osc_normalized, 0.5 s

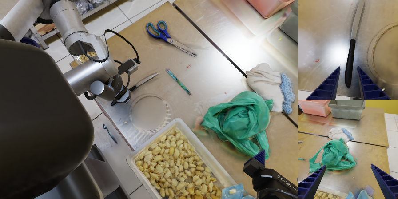R 439 -315 256, 79 23 -57, 28 -96 1, 103. L 257 144 24, 26 5 -96, 19 -98 0, 40. Camera 166 -143 785, 20 26 -94, 82 -58 1

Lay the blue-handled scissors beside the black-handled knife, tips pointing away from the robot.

[0.000, 0.000, 0.000, 0.000, 0.000, 0.000, -1.00, 0.377, 0.139, 0.342, 0.021, -0.023, -0.360, 0.00]
